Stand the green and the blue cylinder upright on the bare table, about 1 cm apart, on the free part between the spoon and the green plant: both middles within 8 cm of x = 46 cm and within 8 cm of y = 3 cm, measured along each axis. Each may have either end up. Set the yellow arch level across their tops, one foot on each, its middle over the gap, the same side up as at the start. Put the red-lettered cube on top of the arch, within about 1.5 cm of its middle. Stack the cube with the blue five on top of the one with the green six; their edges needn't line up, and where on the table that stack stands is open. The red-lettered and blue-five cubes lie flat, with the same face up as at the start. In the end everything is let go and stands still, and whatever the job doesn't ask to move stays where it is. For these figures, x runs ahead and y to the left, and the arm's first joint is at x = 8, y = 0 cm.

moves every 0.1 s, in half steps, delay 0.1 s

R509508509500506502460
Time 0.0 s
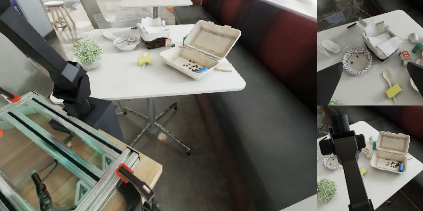C545 R461521423520562576596504471086

R518516517497510504460
R535534534495520507468
R548544544495528509490
R565556554494536511507
R576564558496538514500
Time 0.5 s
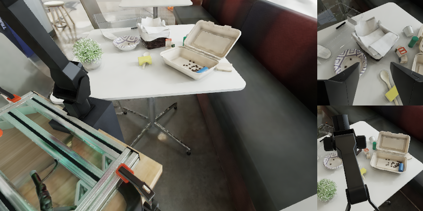C545 R469529430528566569590508456039

R584566557496542512500
R587566555496542512500
R587564552497542510500
R590564548497540510500
R595564543497540508500
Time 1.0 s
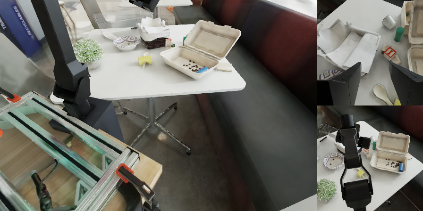C545 R492548444545573551564513424037

R597562541499540508500
R598564537499540506500
R598562535499540504500
R597562529499540504500
R596560522499538504500
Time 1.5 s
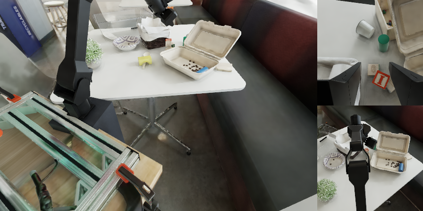C545 R515563452556576534537514408037

R577548516500528502500
R557534511500520500500
R529516506500510500500
R508504501
hold
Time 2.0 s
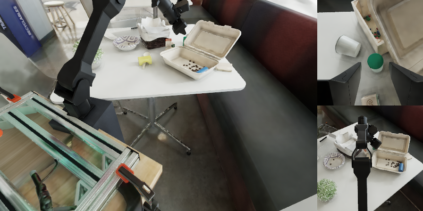C545 R530573454560577522518514403037

hold
hold
hold
R509516505
R517532511
R519540511
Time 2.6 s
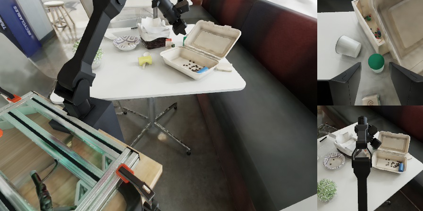C545 R531576456560577522518514403037

R517542507
R514534504
R509526505
R506520503
R506516501
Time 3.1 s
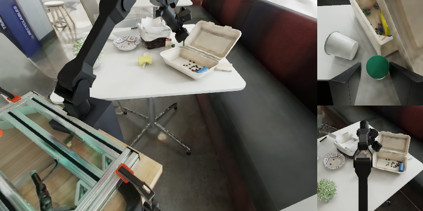C545 R534583457560577522518514403037

R504508501
R502504500
hold
hold
R500500500500500500463
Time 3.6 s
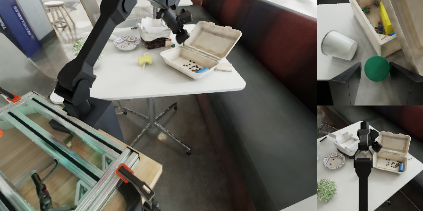C545 R534585457560577522518514403037

R500500500500500500463
R500500500500500500476
R500500500500500500477
R498500500498500500477
R500500500500500500477
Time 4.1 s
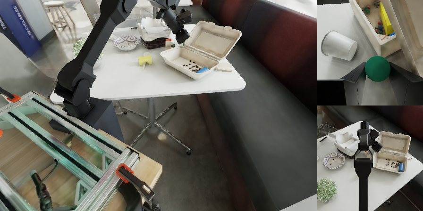C545 R534585457560577522518514403024

R496486499
R492470497502500498490
R483436493505500495490
R473412492507498495490
R444406482507492495490
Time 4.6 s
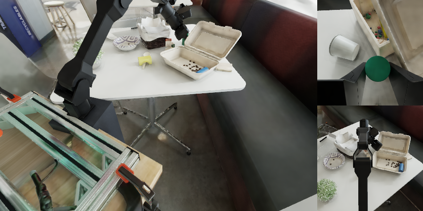C545 R531574456562575524519515403024

R417410473505486495490
R394450464501478496490
R385478460496474497490
R381510456494470499490
R383520458494468501490
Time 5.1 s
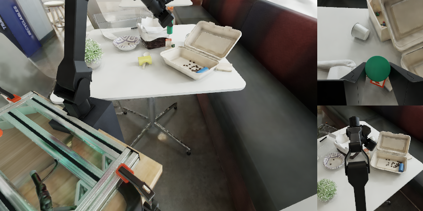C545 R506562447558573535537515408024

R386534463494464499490
R390540465492462499490
R391550470492458499490
R395554474492458499490
R412552481494462497490
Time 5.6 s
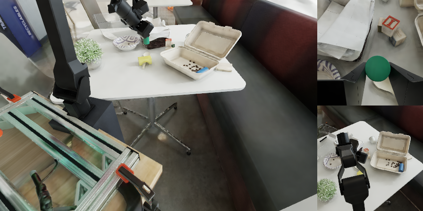C545 R478573438543576548566510425024

R427548485496468497490
R451534491498478498490
R467524493498484500490
R484508498498492500490
R494502499
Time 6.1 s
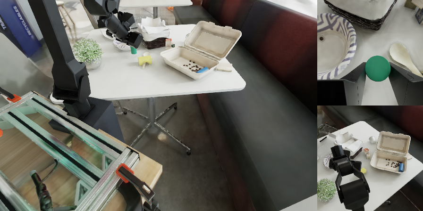C545 R466581436534577554579508439024

R502500500
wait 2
R500502502
R501504504
R503506505
R503508505
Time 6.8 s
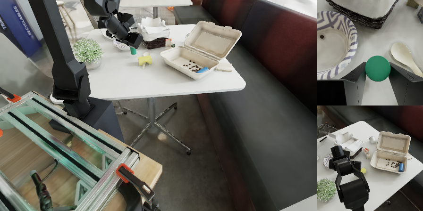C545 R466581437534577554579507439024

R503508505
R503506505
R502508502
R500506502
R498508502
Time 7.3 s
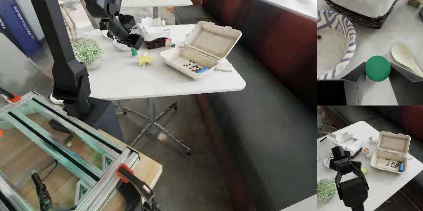C545 R467583437535577554579508439024

R500508500
R500512498
R502510500
R500512500
R500508500
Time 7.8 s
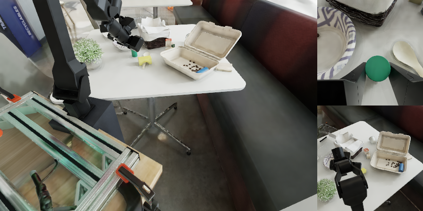C545 R467585438535577554579508439024

R500504498
R500504498
R500500500
hold
hold
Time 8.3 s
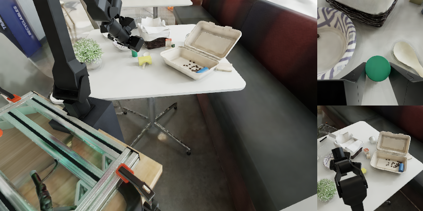C545 R467585438535577554579508439024

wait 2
R498504500
R496506497
R496506497
R500500500
hold
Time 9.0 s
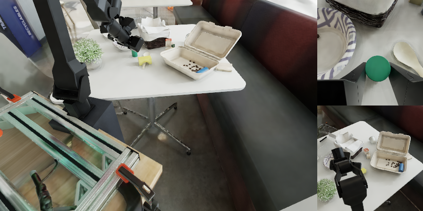C545 R467585438535576554579508439023

hold
hold
hold
R498500500500500500540
R500500500502500500540
R497484493500500500540
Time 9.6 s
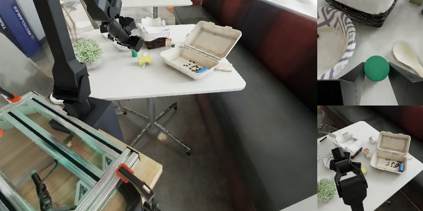C545 R467585438535577554579507439049

R494468487500500500521
R509450483499510504500
R523442479499518508500
R562460477496536516500
R592484477495550521500
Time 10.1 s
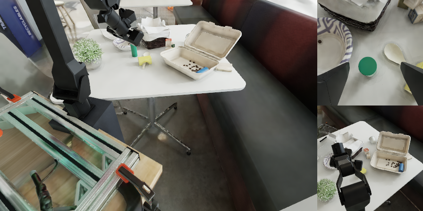C545 R470576434536579549573509432069

R609498474494558525500
R610502470494560525500
R609504464494560525500
R607502457496560524500
R604502451496560524500
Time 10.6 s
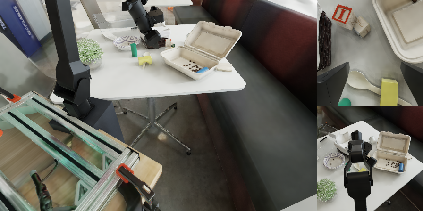C545 R496576426537589525528515405069

R603502447497562522500
R598502440497562522500
R595502435497562522500
R593502431497562520500
R590502427497562520500
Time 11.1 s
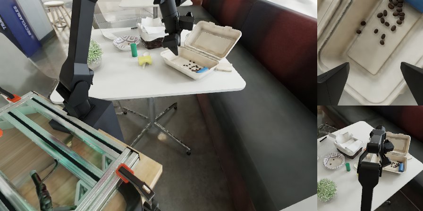C545 R523578409525597502466510406069

R583502421497560518500
R577500420500558516500
R558500436500546512500
R542500452499534510500
R520500477499516504500
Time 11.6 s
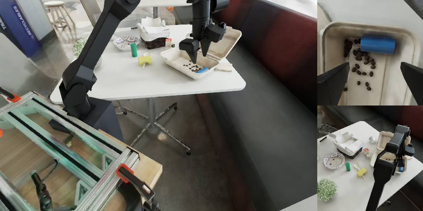C545 R540579391511599491429501430069

R509498493
hold
R502498502
hold
hold
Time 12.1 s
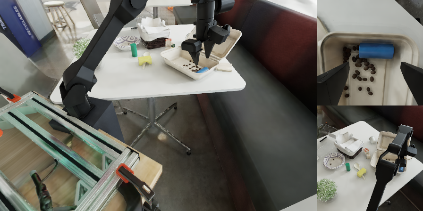C545 R540579391510599491427501432069

hold
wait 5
R501520496500506502500
R499540494500510502500
R503552492500508502500
R505556493
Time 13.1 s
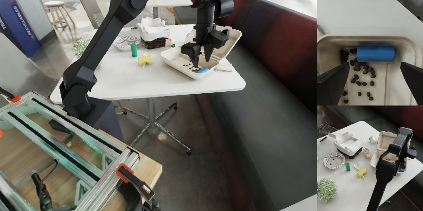C545 R540584390509599490424501435069

R505542497
R503530496
R502514498
R500506500
hold
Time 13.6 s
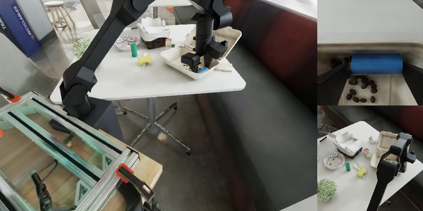C545 R541591389509599490424500435069

hold
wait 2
R500500500500500500460
R500502500500500500460
R500500500500500500460
R500500500500500500460
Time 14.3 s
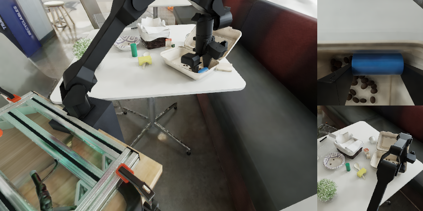C545 R541591389509599490424501435055

R500500500500500500460
R500500500500500500460
R500484502500500498490
R496472501501500496490
R489444506503500492490
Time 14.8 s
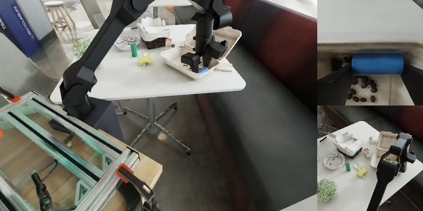C545 R541590389509599491424501435055

R480426509505500491490
R452432513507496493490
R423450517507494497490
R394484517506492503490
R381504512505492507490
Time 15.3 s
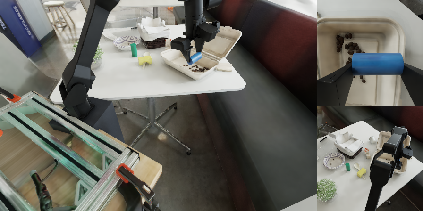C545 R526575393514599496427508432055

R374516503505492509490
R373516497505492509490
R374516489504492511490
R375516481502492510490
R383526474502492510490
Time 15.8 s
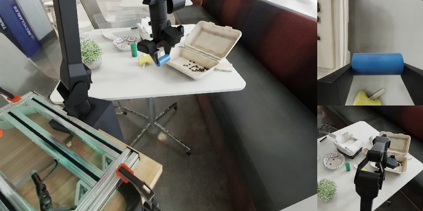C545 R498579392507600500431504428055

R391536470502492510490
R423544474501494506490
R448548480501496504490
R475540490
R488532496
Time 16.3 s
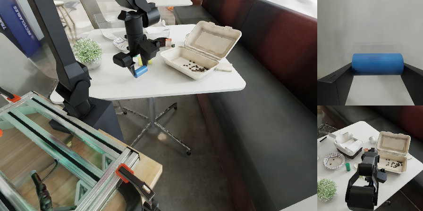C545 R477588386501600501435501424055

R498522502
R498518500
R498510500
R498504500
hold
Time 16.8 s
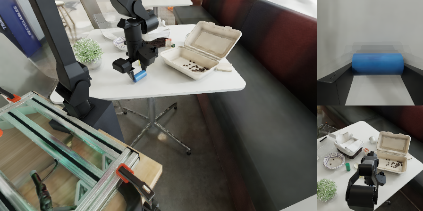C545 R476592385501600502435502424055

hold
R500500500498500502520
R498500500498500502520
R498500500500500500519
hold
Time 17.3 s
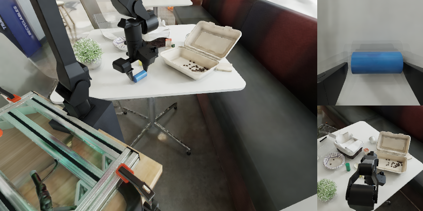C545 R476592385500600501435501424074

hold
hold
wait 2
R502482500500496500500
R500464500500492502500
R502470500493460505500
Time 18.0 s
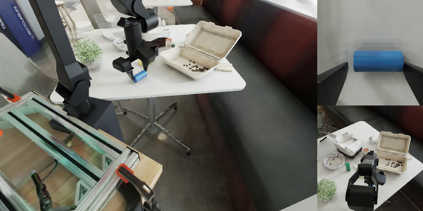C545 R477589386501600501436501423073

R502486500488430510500
R504498501485400518500
R506504503487386522500
R508510503490380527500
R506514503491380531500
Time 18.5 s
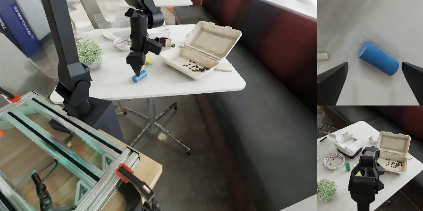C545 R478588386488598487516489402073

R504516503495394534500
R504520501497410532500
R504524501501442522500
R502526498500466514500
R500516498499486506500
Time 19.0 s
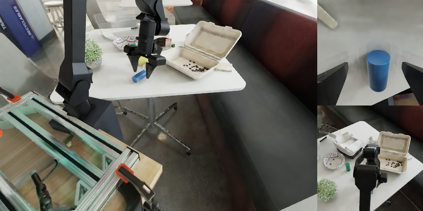C545 R479593387479594475574499433073

R500504500
hold
hold
hold
hold
R498502498500500500460
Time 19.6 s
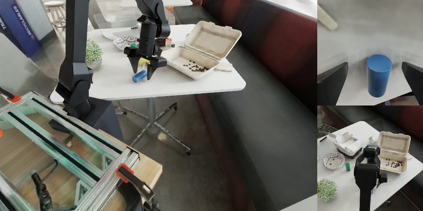C545 R479594387479594475576500435073

R498502498500500500460
R500500500500500500460
R500498500500500500464
R502500500500500500475
R500500500500500500477
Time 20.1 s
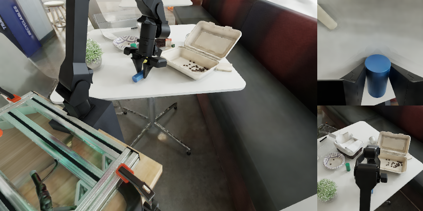C545 R479594387479594474576500435024

R500500502500500500477
R500500500500500500477
R500484500
R500470500
R498456514515498494490
R498450526528496486490
R493458545548490477490
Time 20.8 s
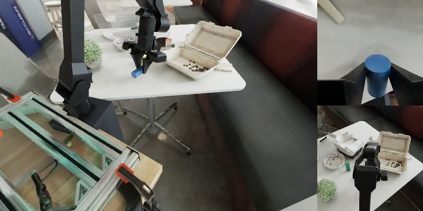C545 R479586389483597483577502436024

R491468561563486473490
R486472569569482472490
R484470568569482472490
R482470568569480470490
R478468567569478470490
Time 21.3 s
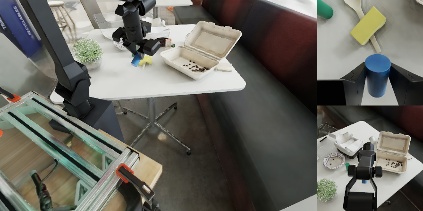C545 R475578406506592538587514452024

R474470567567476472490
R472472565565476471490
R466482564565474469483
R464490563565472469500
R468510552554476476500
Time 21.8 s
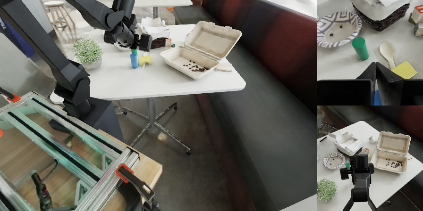C545 R468573423511553584598510481000

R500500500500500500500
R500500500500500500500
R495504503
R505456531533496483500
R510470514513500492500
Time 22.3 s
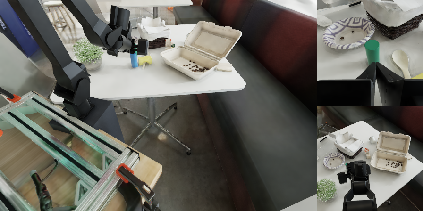C545 R467571426510541591599506486000

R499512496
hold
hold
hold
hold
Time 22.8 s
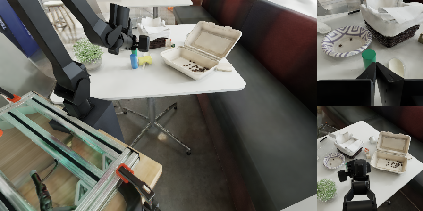C545 R467573425510544589599507486000

R501500494489504504540
R501500490480506511540
R505496479459512518540
R507494469442516522518
R507492456426518523500
R507492453415520526500
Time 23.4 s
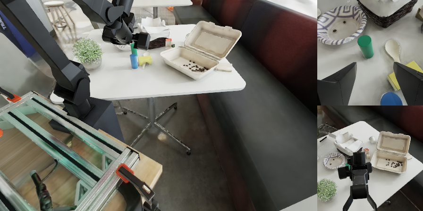C545 R468573419509577564595513471048

R507488453414518521500
R503490452414514518500
R504492462432508510500
R502494472448504506500
R502498486473502504500
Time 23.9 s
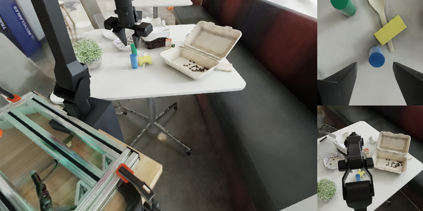C545 R469571409500600503590501457048

R503498496492500501500
hold
hold
hold
hold
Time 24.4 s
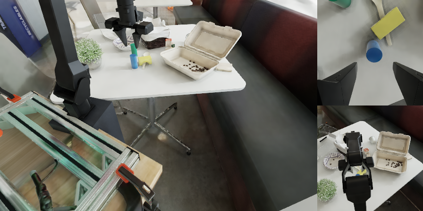C545 R469571408500600499590500457048

R500520500
R502538500
R504554501
R502560500
R502548502
R502534502
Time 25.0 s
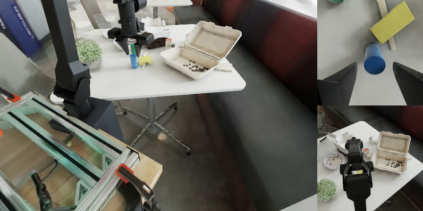C545 R469583408500600499590500456048

R500516500
R500506500
hold
hold
hold
R500498502500500500460
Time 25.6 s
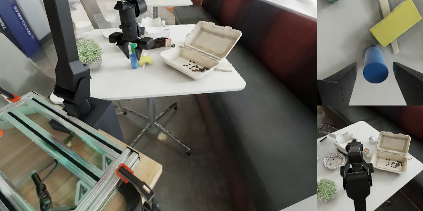C545 R469585408500600499590500456048

R500498502500500500460
R500500500498500500467
R500500500500500500477
R500500500500500500477
R500500498500500500477
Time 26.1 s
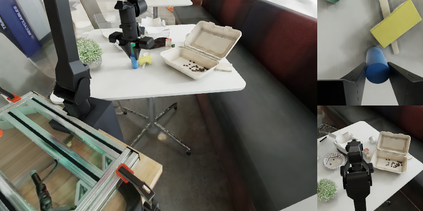C545 R469585408500600499590500456024

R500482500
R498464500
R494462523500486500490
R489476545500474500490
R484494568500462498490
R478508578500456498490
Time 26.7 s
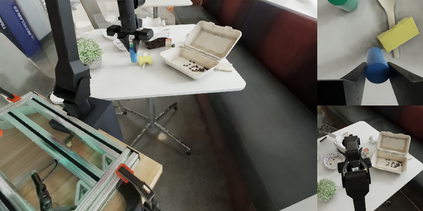C545 R468579416500600499595500470024

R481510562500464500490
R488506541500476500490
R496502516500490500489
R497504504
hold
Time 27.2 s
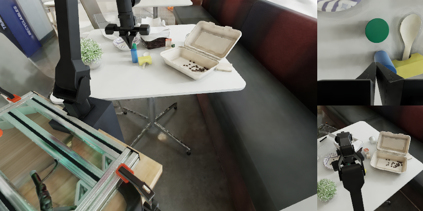C545 R464580425500600499599500489000

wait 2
R500482498
R502464498
R518460487
R531468470
R523484479
